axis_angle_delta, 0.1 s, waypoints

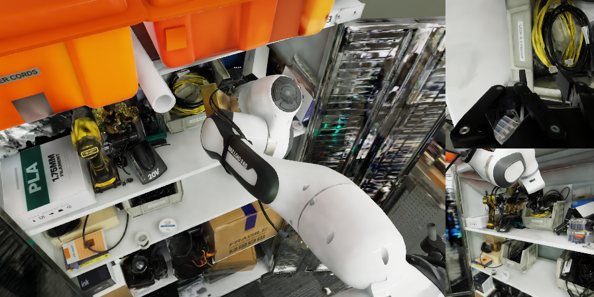R 744 -42 464, 70 12 -71, 71 -7 70, 43. Camera 95 214 1150, 58 -24 -78, -37 -93 1

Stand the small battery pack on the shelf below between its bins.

position: -6.5 -2.8 0.0; rotation: 0.47 0.19 -0.86 18.0; gripper: 5.4
